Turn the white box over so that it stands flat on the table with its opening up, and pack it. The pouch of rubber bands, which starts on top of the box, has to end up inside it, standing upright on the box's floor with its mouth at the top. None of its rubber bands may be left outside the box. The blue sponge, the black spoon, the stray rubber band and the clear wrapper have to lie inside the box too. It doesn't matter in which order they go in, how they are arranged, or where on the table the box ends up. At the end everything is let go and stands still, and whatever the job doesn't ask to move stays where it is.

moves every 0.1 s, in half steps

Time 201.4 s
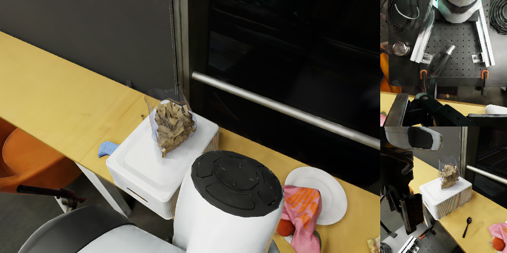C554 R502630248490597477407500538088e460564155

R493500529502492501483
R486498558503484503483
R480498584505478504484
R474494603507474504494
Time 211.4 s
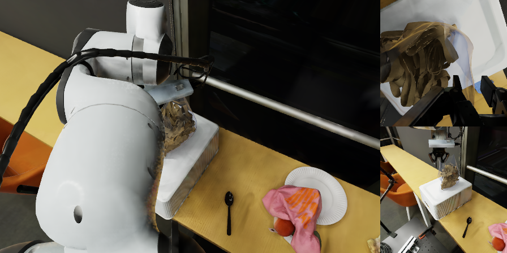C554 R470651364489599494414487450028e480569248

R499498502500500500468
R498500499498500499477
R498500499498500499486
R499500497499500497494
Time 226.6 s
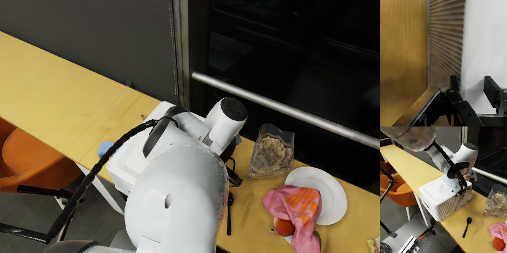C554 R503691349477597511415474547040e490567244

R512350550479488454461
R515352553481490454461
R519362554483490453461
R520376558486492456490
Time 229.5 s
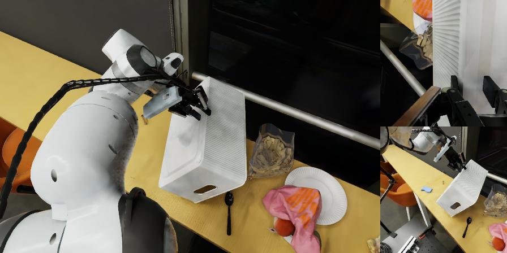C554 R512656370568572488428569508038e470582260

R497498524507500498490
R497498518
R496498511
R495498509
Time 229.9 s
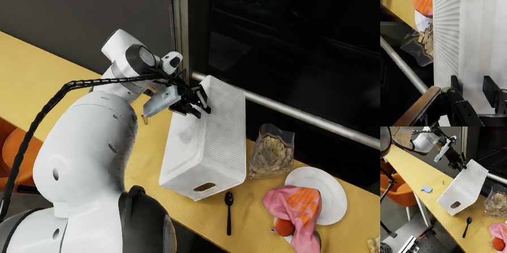C554 R513656372569571489429570509038e469584262

R496498507
R483498507504500501540
R472498508504500501540
R445508510503500505540
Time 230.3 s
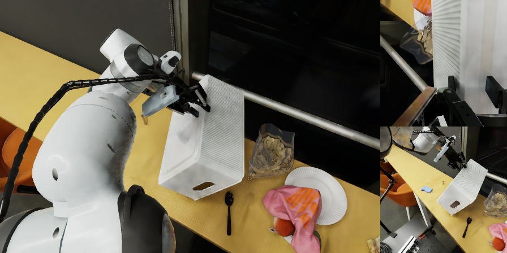C554 R511656373569571490429570511050e469585262

R422518509501500511540
R410526506498500514535
R407534503496502511526
R411538497493502508518
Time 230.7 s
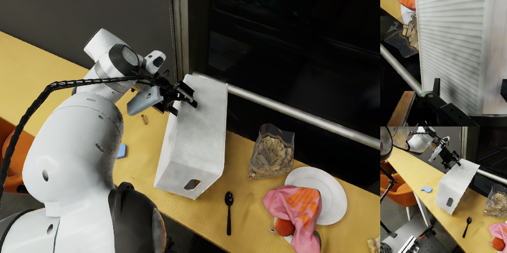C554 R497659377566575494426566512083e465587263

R413542496492504504510
R416542495493504502500
R418540495493504502500
R424530495493504502500
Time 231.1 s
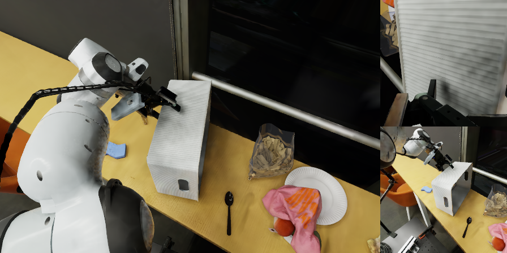C554 R484668378566575494426566511088e461593266

R430486495494504519500
R435448494497504537500
R459404491499504550500
R481372486499500558500
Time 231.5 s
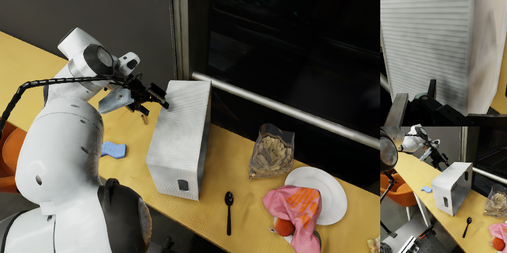C554 R474663381555584496418555515088e461594267

R518360474498498562500
R540360464497496564500
R533402460494494546500
R514444460491492529500
